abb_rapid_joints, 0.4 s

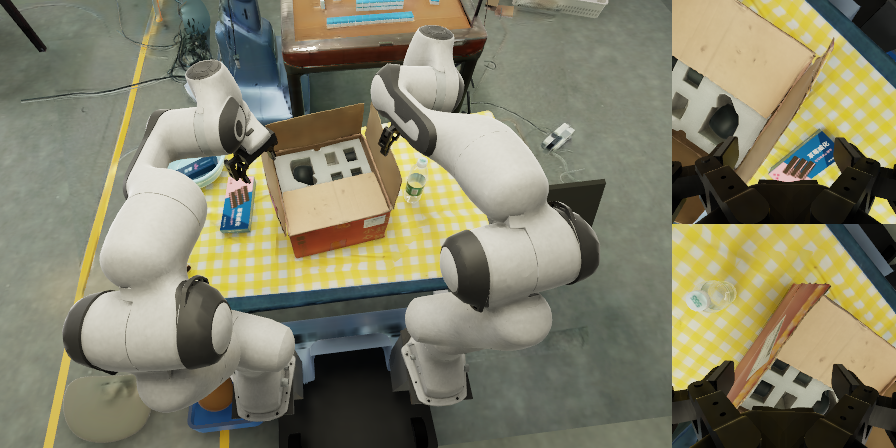R joints -5 -13 10 -121 11 107 94, 480 -163 375, -2 14 -99, -68 73 12, 85. L joints -18 -25 13 -133 -2 110 87, 429 202 375, 2 -14 -99, -68 72 -11, 85. Camera -194 36 1192, 48 -2 -88, -8 -100 -1
T_ROB_R: MoveAbsJ [-4.7,-13.1,10.3,-121.1,10.7,107.4,94.4], vmax, fine, tool0;
T_ROB_R: g_MoveTo 85.0;
T_ROB_L: MoveAbsJ [-17.6,-25.1,13.2,-132.6,-2.3,109.9,87.1], vmax, fine, tool0;
T_ROB_L: g_MoveTo 84.9;

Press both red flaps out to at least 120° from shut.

T_ROB_R: MoveAbsJ [-4.6,-9.8,10.0,-123.4,11.1,112.6,91.3], vmax, fine, tool0;
T_ROB_L: MoveAbsJ [-17.8,-23.6,13.2,-137.2,-3.4,116.4,86.3], vmax, fine, tool0;
T_ROB_L: g_MoveTo 85.0;
